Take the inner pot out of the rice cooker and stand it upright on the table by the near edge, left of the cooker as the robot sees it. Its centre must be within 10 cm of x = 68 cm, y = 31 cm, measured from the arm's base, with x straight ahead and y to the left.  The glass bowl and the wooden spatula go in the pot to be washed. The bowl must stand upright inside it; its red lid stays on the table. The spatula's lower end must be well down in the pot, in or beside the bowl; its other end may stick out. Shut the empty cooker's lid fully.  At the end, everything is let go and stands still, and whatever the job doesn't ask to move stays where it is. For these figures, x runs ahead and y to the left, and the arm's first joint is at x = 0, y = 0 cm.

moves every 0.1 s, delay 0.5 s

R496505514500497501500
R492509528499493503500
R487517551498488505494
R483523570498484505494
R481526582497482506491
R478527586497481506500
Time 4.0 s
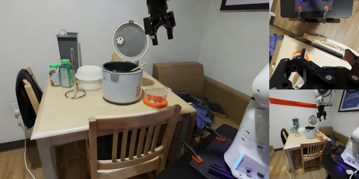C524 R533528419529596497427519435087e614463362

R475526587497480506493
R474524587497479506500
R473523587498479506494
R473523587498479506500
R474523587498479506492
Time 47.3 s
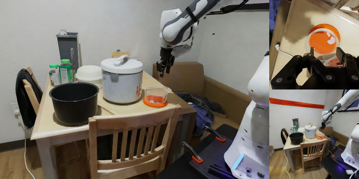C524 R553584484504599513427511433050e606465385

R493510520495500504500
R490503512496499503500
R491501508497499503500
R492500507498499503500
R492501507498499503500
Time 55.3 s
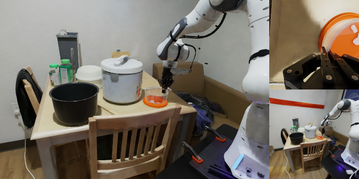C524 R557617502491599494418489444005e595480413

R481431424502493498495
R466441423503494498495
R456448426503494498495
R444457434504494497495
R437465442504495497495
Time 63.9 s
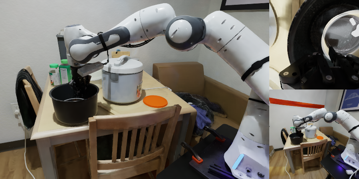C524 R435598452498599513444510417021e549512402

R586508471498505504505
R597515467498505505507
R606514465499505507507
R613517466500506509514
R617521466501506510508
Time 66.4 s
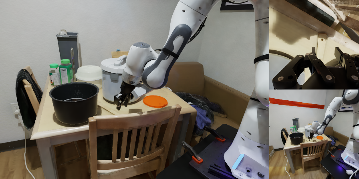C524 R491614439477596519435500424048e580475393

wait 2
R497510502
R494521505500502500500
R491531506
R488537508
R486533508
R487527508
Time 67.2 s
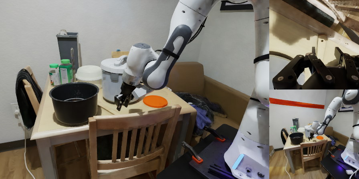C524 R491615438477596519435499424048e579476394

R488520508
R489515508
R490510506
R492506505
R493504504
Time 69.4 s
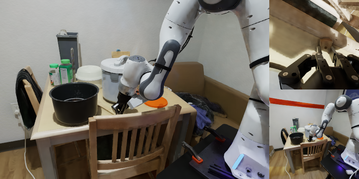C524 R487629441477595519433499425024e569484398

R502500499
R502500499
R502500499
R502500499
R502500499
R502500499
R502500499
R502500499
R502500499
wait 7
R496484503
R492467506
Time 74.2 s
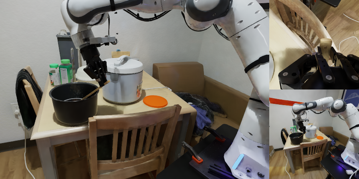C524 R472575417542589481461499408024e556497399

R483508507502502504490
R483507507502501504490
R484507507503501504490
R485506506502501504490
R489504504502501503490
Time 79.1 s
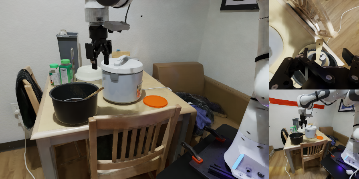C524 R469556418504600497460499408079e581472387

hold
hold
hold
hold
hold
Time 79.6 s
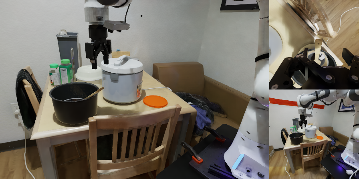C524 R469556418504600497460499408079e581472387

hold
hold
hold
hold
hold
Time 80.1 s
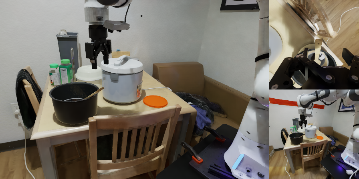C524 R469556418504600497460499408079e581472387

hold
hold
hold
hold
hold
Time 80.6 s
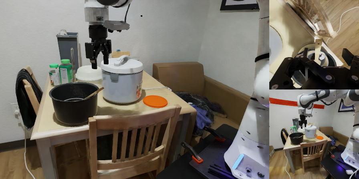C524 R469556418504600497460499408079e581472387

done
